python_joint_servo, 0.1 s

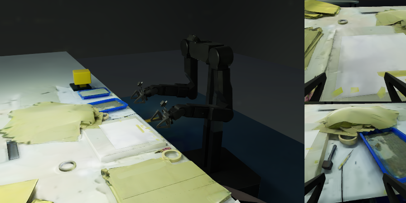R joints 5 4 -1 -105 -5 0 32, 435 -233 104, 93 -2 -38, -2 -100 0, 99. L joints -4 -5 2 105 6 0 -33, 446 235 118, 93 0 -36, 0 -100 0, 99. Camera 1006 1677 819, -33 -88 -34, -94 35 0
right.servo_j([0.091, 0.074, -0.023, -1.825, -0.079, -0.007, 0.550])
right.gripper.move(0.099)
left.servo_j([-0.071, -0.093, 0.037, 1.840, 0.097, -0.002, -0.571])
left.gripper.move(0.099)

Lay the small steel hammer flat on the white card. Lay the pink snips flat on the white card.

right.servo_j([0.046, 0.062, -0.007, -1.813, -0.061, -0.020, 0.657])
left.servo_j([-0.065, -0.108, 0.053, 1.854, 0.124, -0.003, -0.654])
